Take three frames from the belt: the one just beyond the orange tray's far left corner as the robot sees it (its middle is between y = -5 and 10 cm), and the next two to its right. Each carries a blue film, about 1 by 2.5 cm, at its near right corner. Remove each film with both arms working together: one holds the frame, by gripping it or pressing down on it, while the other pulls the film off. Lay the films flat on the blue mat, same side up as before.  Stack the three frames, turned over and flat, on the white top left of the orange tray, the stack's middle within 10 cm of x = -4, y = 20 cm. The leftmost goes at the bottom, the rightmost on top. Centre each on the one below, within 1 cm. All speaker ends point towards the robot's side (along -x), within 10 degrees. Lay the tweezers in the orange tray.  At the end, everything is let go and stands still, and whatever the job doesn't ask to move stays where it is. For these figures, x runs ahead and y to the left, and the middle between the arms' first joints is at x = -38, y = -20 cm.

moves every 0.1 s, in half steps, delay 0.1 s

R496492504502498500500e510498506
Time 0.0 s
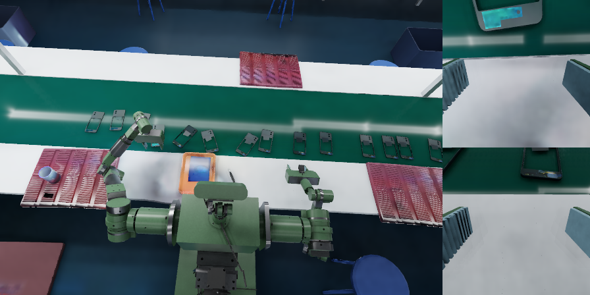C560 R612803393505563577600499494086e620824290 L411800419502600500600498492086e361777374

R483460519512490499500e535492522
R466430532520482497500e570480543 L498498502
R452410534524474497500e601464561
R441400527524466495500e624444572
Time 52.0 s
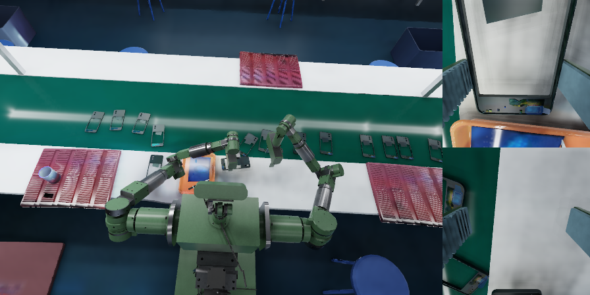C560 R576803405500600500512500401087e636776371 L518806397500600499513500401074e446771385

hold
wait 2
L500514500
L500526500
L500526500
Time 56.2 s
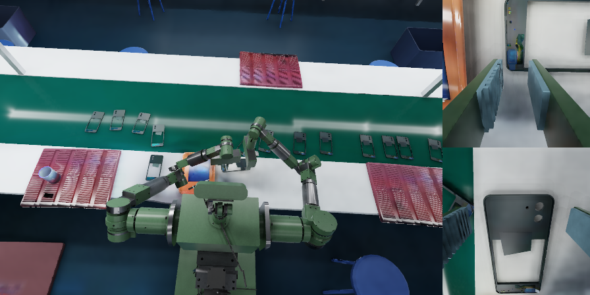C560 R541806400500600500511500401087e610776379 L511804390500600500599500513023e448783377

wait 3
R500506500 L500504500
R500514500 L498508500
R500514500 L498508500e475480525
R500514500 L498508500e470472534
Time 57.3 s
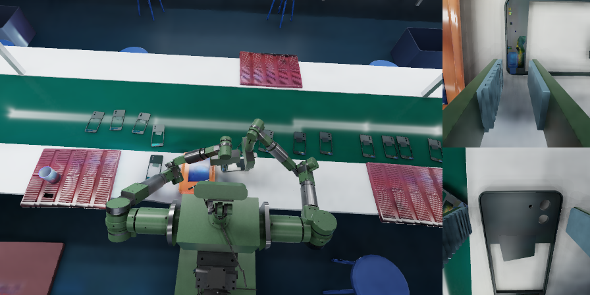C560 R542810401500600500510500401087e608780377 L511806390500600499599500513023e443780381

R500506500 L496506504
R500508500 L498508502
R500506500 L498506500
R500506500 L498506500
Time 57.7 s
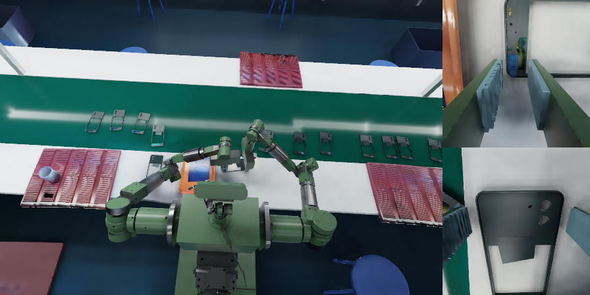C560 R542811401500600500510500401087e608781377 L510807391500600500599500512023e440778383

R500506500 L500506500e492492506
R500506500 L500504500e494490508
Re494510494 L498504502
Re494510494 L498504500
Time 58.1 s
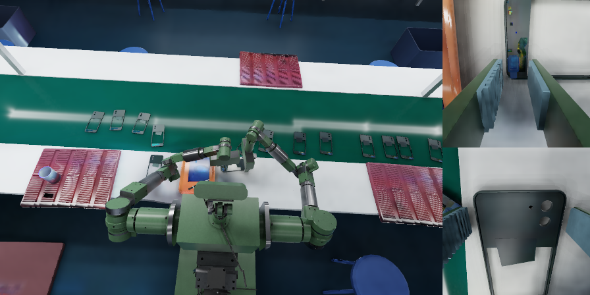C560 R542812401500600500510500401087e608781376 L510808391500600500599500512023e439777384

L500504500
R500502500 L500506500
L498506500
R500502500 L498504500
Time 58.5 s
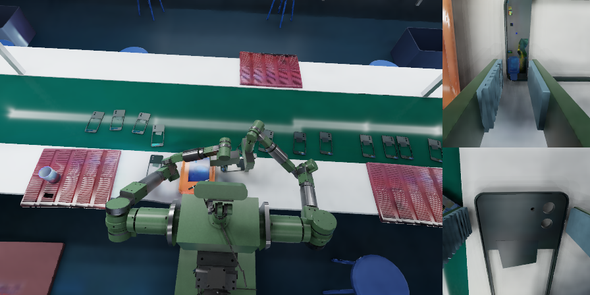C560 R542812401500600500510500401087e608782376 L510809391500600500599500512023e439778384

L500504502500502502500
L500506502
R500502500 L500506500
hold
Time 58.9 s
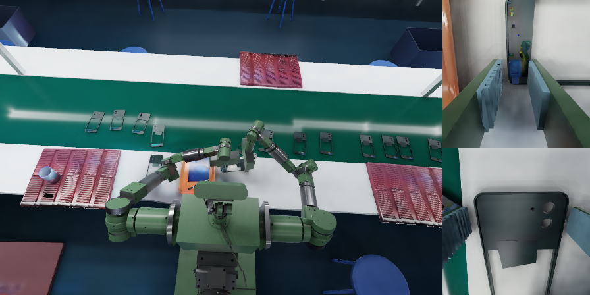C560 R542812401500600500510500401087e608782376 L510810391499600500599501511023e439778384

R500502500500498500472
R500502500500498500472
R500500500500500500485
R500500500500500500485
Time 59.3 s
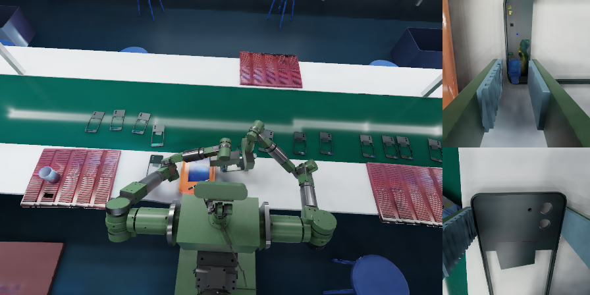C560 R542813401500600500510500401074e608782376 L510810391499600500599501511023e438778384

R500500500500500500485
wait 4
L498502500
L498502500500498498500
L498504500
L500506500
L500504500
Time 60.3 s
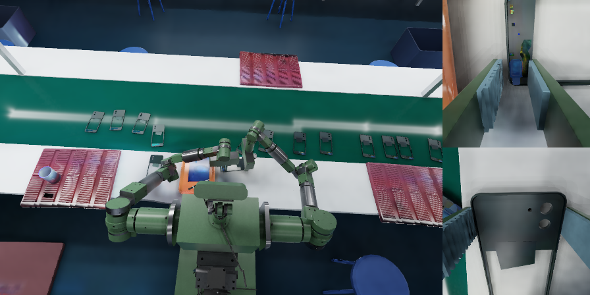C560 R542813401500600500510500401074e608782376 L510811391500600500599500511023e438779384

L500502500
L500502500
L500504500
Le506510492
L498502500e508510492
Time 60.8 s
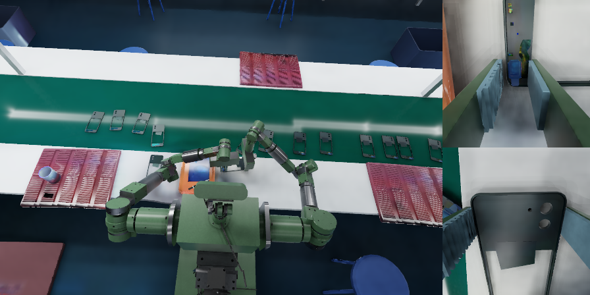C560 R542813401500600500510500401074e608782376 L510812391500600500599500512023e438779383

L500500500
L500500500
hold
hold
L500500500500500500486
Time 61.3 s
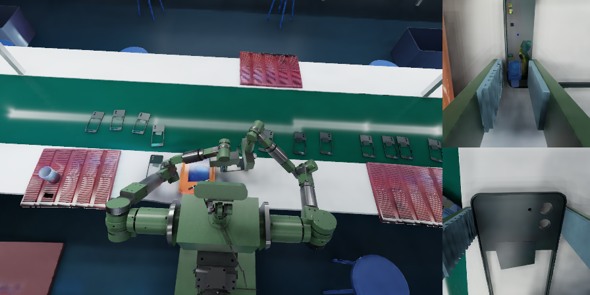C560 R542813401500600500510500401074e608782376 L510812391501600500599500512023e438780383

L500500500500500500486
L500496500500500500494
L500492500
L500480500
